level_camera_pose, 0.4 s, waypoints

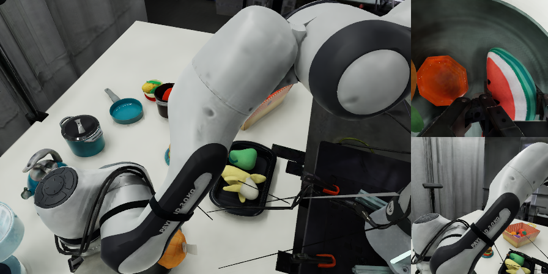R -222 716 236, 1 100 0, -87 1 -50, 47. Camera 736, 0 75 66, 100 0 0
R445679309501600500413501450047

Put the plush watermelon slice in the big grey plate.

R444679309500600500413501450069
